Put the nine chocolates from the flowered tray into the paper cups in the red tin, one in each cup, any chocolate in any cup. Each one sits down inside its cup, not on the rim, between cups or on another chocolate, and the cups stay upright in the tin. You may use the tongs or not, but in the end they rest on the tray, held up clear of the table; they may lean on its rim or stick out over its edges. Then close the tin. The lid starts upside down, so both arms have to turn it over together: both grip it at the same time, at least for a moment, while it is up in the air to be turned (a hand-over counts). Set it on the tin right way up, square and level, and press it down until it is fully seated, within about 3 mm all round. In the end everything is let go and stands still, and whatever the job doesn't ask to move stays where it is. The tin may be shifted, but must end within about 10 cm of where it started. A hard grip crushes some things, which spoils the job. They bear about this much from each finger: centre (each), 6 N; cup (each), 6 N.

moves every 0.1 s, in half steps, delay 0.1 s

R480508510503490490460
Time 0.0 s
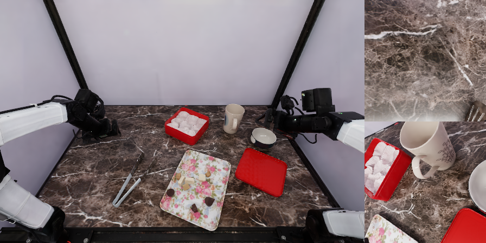C541 R583615378462564567588548504096 L424637381519590539596474513095

R460514519506482481460
R414532532504464471460
R379538541506450464467
R354534554509438460473
R347528559511434460489
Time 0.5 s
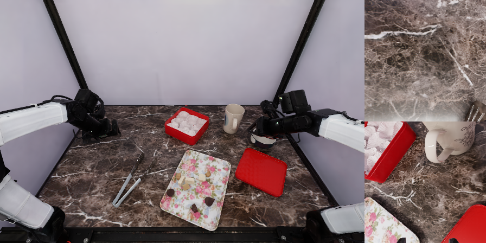C541 R569625379459574554591537518030 L424637381519590539596474513095

R346526561513432459500
R347532554510432458500
R351538547506432457500
R353542541501432457500
R365538537501438461500
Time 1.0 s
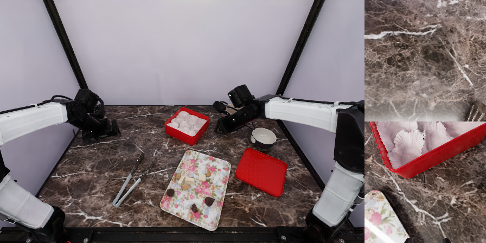C541 R537635390458583536581516557024 L424637381519590539596474513095

R377536531501442463500
R401528522502454470500
R418520520502460476500
R442510515502472482500
R457504512504478488500
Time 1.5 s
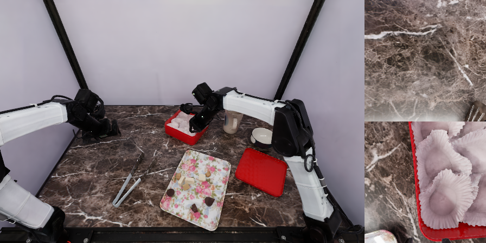C541 R512642399462589525561503579024 L424637381519590539596474513095

R481500501501486491500
R492496495500492494500
R497494492500494496500
R496494495
R496494495
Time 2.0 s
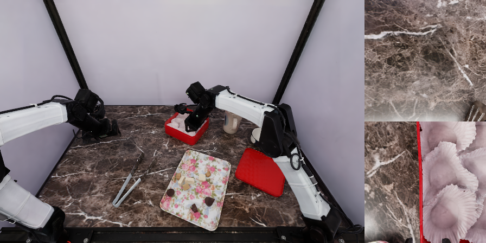C541 R508643401464591523556501583024 L424637381519590539596474513095

R494494496
R494494496
R493494498
hold
hold
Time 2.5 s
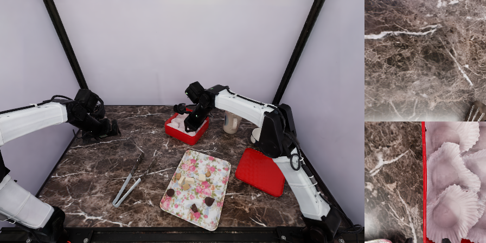C541 R508642400465591523554500584024 L424637381519590539596474513095

hold
R503504501
hold
R492520507
R481538513501502502500
R476552515
R472554517
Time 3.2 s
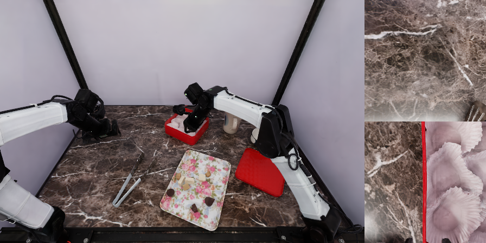C541 R507646401466591522554500584024 L424637381519590539596474513095

R472542517503500503500
R476534515
R481518513504502505500
R485500512507502506500
R487488511507502506500
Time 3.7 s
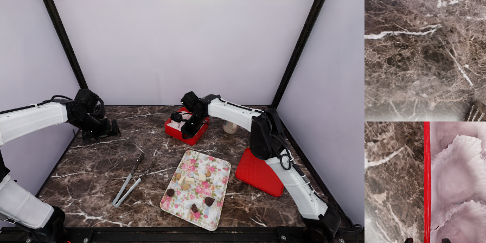C541 R505655401467592520554501584024 L424637381519590539596474513095

R488488509505502507500
R490490508504502505500
R490490508504502505500
R491490505504502505500
R491492505
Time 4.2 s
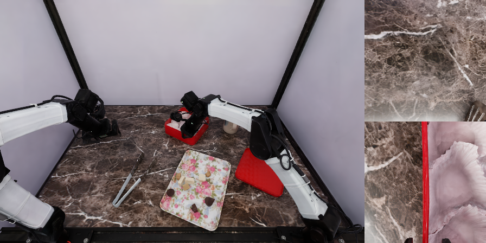C541 R504655402466592522554500584024 L424637381519590539596474513095

R495494504
R498496501
hold
hold
hold
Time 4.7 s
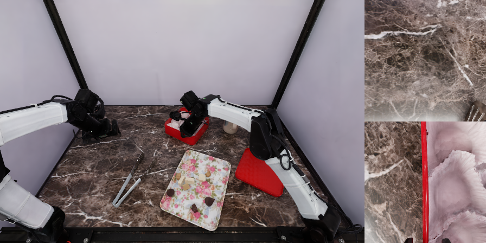C541 R503654403465591523554500584024 L424637381519590539596474513095

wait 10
R502496499
R502496499
R502496499500500500476
R500494500500500500476
R500494500500500500488
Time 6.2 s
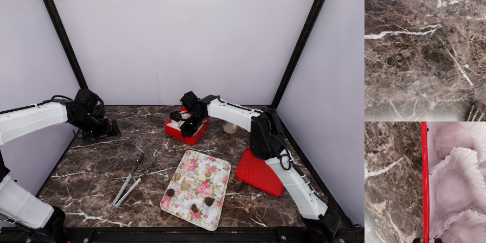C541 R503655403465591523554500584008 L424637381519590539596474513095

R501494502
R501494502
R501494502
R501494502
R501494502
R499494503
R498496505
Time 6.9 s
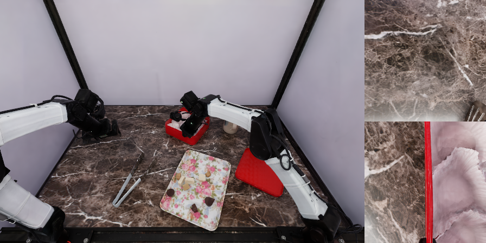C541 R504655402466591522554500584003 L424637381519590539596474513095

R496496506
R494498507
R495498508
R495500508
R495500508
R496500506
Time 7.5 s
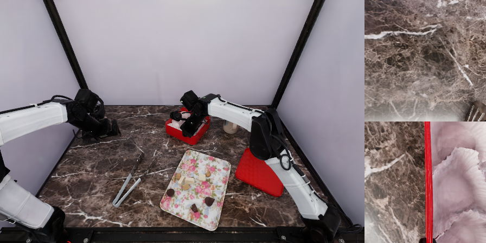C541 R504654402466592521554501584003 L424637381519590539596474513095

R496502506
R496502506
R498502505
R499504503
R501504502
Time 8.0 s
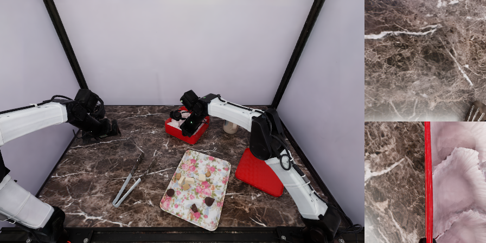C541 R503653403465591523554500584003 L424637381519590539596474513095

R502506499
R504506499
R503506497
R503506497
R503506497
R503506497
R503506497
R503506497
R502504499
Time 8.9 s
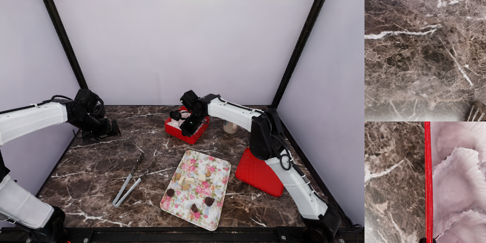C541 R503654403465591523554500584003 L424637381519590539596474513095

hold
hold
hold
R518496480500496500498
R536494463500492500498
R553490442500484500498
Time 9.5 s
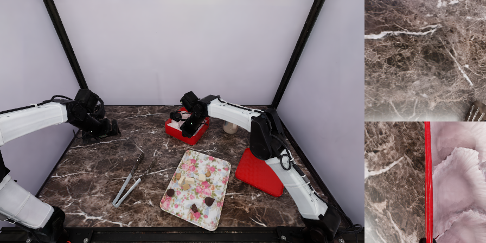C541 R503655402465591523554500584003 L424637381519590539596474513095

R500500500500500500498
R500500500500500500498
R473504531
R495522508
R506512493494502496498
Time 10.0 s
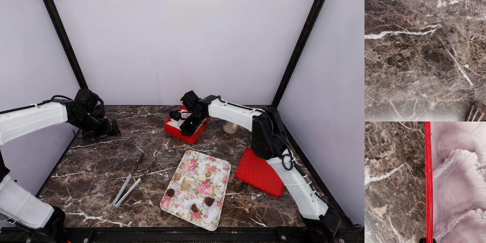C541 R502654403463589525553499585003 L424637381519590539596474513095

R504502494
R504502494
R504502494
R505502496
hold
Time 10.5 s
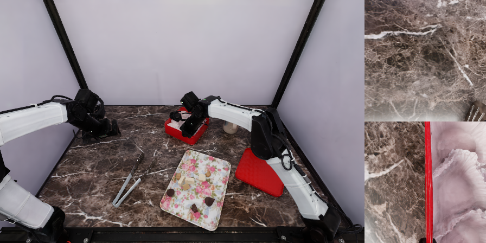C541 R503655403464590524554500584003 L424637381519590539596474513095

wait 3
R502496499
R503492497
R509490490500498500498
R513490484500496500498
R520492480500494500498
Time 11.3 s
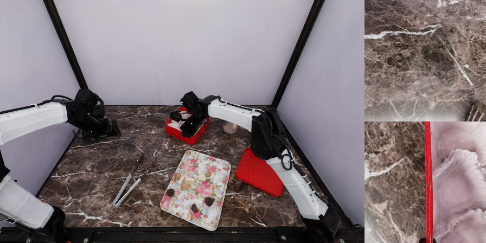C541 R503655403464590523554500584003 L424637381519590539596474513095

R520490478499494498498
R521490475499492498498
R522490473499490498498
R527490469499488498498
R524490472499490498498
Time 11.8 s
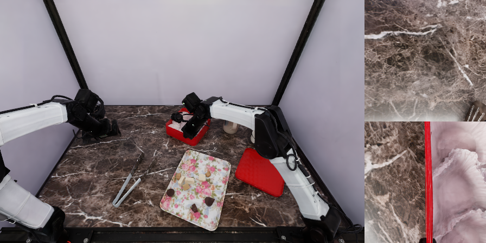C541 R505655400464590523553500585003 L424637381519590539596474513095

R524490472500488500498
R524492472500488500498
R527492469500488500498
R524492472498488501498
R524490472498488501498
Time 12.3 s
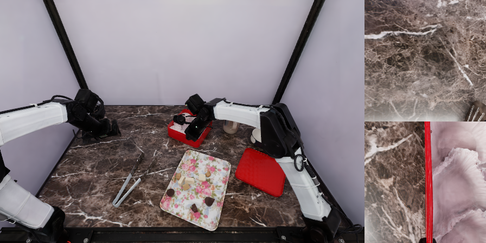C541 R508655397464590523551499586003 L424637381519590539596474513095

R523492470498488501498
R524492468498488501498
R523492470498488501498
R521492471498488501498
R522492468498488501498
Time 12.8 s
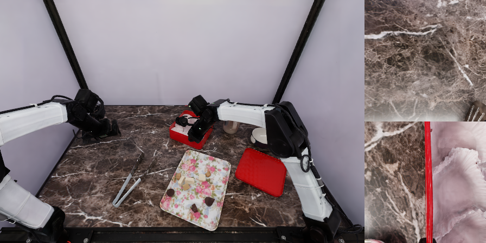C541 R511655395463590521548499588003 L424637381519590539596474513095

R525492465498486501498
R522492468498488501498
R522492468498488501498
R522492468498488501498
R525492465498486501498
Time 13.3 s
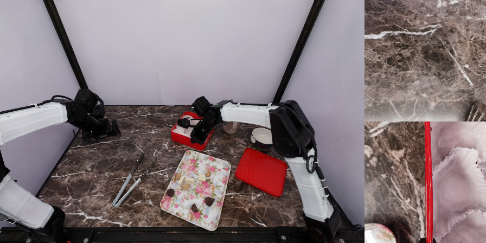C541 R514655392463591520545499589003 L424637381519590539596474513095

R524492468498488501498
R522494468498488501498
R521494469500488500498
R521496469500488500498
R519496472498490501498
